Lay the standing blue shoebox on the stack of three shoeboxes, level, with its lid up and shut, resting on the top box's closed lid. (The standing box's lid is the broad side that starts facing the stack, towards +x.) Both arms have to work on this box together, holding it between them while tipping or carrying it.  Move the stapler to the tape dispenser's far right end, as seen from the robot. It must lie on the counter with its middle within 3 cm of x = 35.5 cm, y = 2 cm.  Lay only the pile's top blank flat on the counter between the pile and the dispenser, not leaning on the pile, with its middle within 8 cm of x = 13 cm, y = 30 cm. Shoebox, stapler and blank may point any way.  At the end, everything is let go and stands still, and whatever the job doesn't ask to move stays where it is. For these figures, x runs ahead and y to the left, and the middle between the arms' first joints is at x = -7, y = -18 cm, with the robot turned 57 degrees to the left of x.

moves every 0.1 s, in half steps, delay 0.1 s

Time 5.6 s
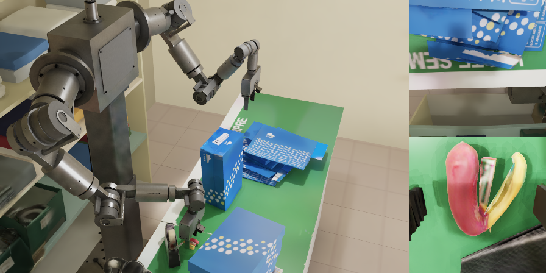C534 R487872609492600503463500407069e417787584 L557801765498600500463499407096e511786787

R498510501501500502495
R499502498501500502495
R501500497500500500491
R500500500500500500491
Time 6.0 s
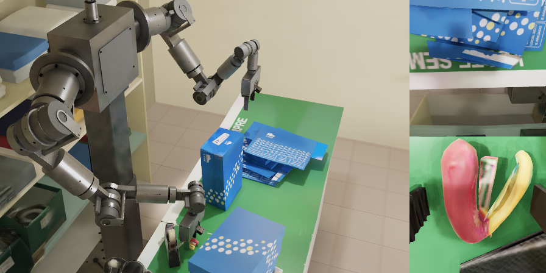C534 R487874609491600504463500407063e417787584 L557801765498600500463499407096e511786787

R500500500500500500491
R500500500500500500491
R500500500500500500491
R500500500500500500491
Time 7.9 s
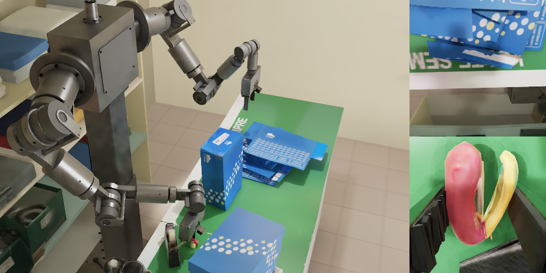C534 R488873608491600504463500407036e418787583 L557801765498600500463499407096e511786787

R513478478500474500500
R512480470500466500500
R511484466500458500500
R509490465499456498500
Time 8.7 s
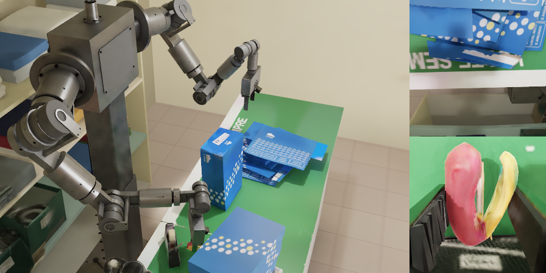C534 R491867596490600498517500402036e421788574 L557801765498600500463499407096e511786787

R496514448500470500500
R491522457500484500500
R486528469
R487524481
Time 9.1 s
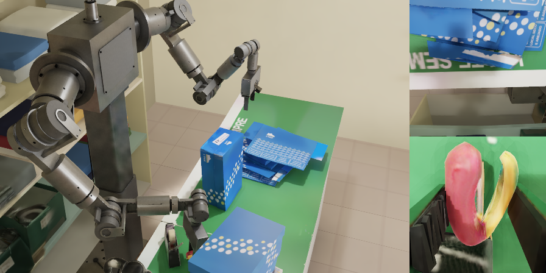C534 R490871587491600497534500406036e420789567 L557801765498600500463499407096e511786787

R490516491
R496508495500500500523
R499502498500500500523
R500500500500500500507
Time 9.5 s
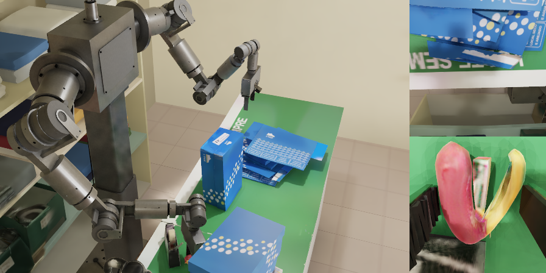C534 R489874585491600497534500406055e418790566 L557801765498600500463499407096e511786787

hold
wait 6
R501484502 L495502493
R503468503 L490504489
R516438513 L479506478499502498487
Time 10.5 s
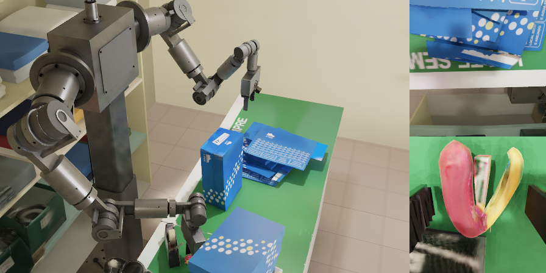C534 R489871585491600497534500406059e419790566 L556801764498600500463499407096e510786786

R524414525 L469510469499502498487
R540402545 L455516459499502498480
R552398560 L446518451499502496483
R560404572499500498493 L440522445499504496477
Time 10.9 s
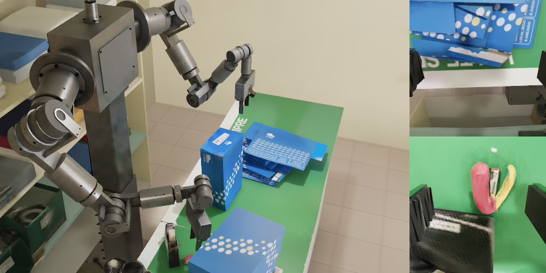C534 R494853592490599497534500406059e426786571 L549804757500600499462499408073e504789782

R564412581499500498493 L433524444498506494481
R566418589506502500488 L431524444496506495477
R568424592513506500489 L431526444497504497482
R569432596521512499486 L431526444498504494493
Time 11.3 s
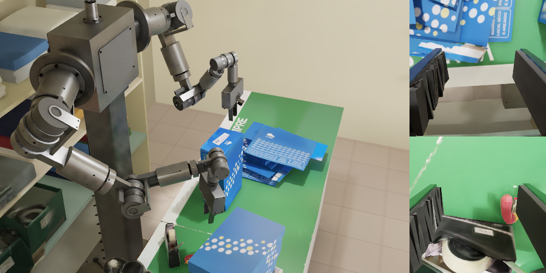C534 R508835609491600500533503406046e441774582 L535809745504600497459499409040e490793778

R570436600529516498489 L431524444498506494500
R570440600536520500487 L432524442498506494500
R569444603540522498489 L433522439498506494500
R567448603542526499486 L436520436498506494500
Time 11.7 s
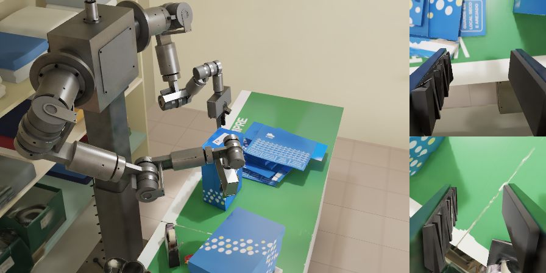C534 R523822631493597524520525405027e452760588 L521813732509600495455500410037e475795775

R565454602545526501489 L439520433498506494500
R560460595546526498489 L442518429499506496517
R554466591544526499491 L446516428499504496517
R549476587545526501490 L457512428497504497520e459492468
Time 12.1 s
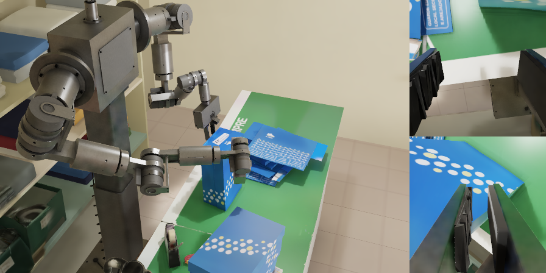C534 R537813653503583556503556417009e457752590 L509817717513599493452500412051e464795771

R545478582545526501494 L464508430497504497515e470490464
R532488569540522500500 L474504439499502498512
R521494558536518500500 L484502450499502498509
R510500539525514499500 L491500465499502498506
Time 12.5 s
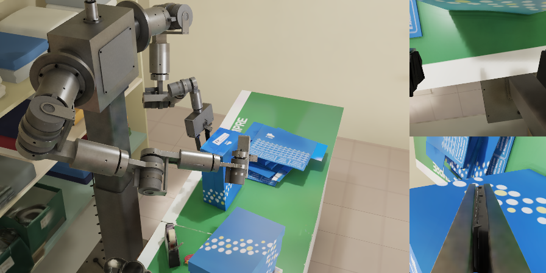C534 R546809669515561578490579439000e457752590 L502819704515599492450500413076e458793765

R502504523515510501500 L494500479
R500504511507504502500 L497500491
Le512502504
Le512502504
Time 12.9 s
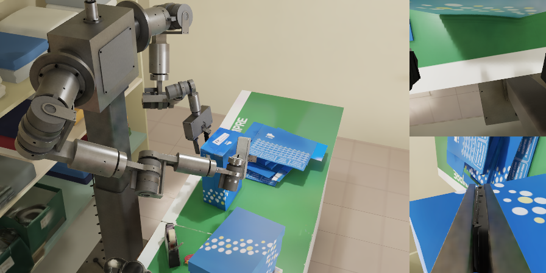C534 R547810674519553582487585448000e455754591 L501819700515599491450500414080e458793762

hold
hold
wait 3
R493500505 L506498498
R484500508 L509498495
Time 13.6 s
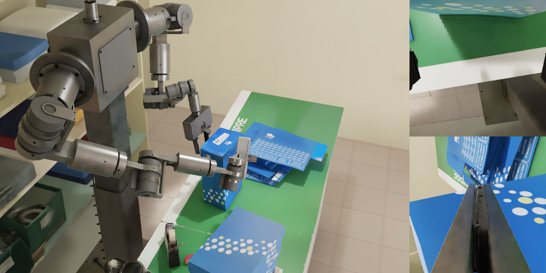C534 R546809674520553582487585448000e453755592 L501819700515598491450500414080e460793762

R468504518499500498500 L516496490
R458504524 L523494487
R461504523 L523494487
R469504520 L517494489e532498495
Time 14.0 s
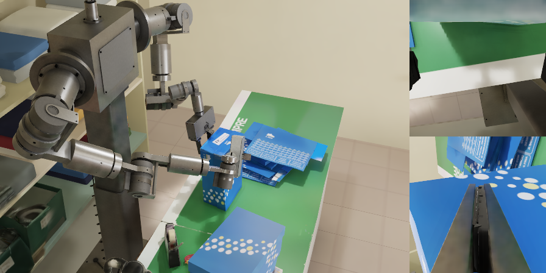C534 R540810677520553582488585448000e447760597 L505818698515598492450500414080e463792761

R478502515 L514496491e532500499
R483502511 L515498495
R489502506 L508500497
R494500502e499506492
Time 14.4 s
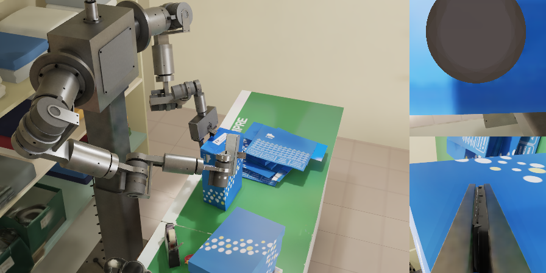C534 R536810680520553582488585448000e442763599 L508818696515598491450500414080e468792760

R498500501e503504490
hold
hold
hold
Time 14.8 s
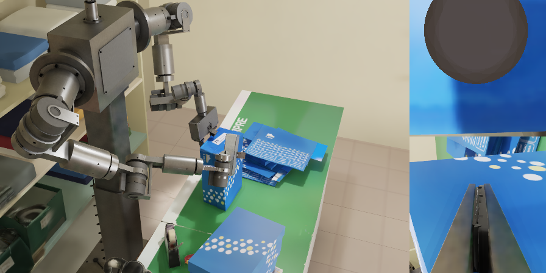C534 R536810680520553582488585448000e442764599 L508818696515598491450500414080e468792760

hold
hold
R491496505 L491500505499498496500
R483490511 L484502508495498493500
R466484523 L469506515491500486500
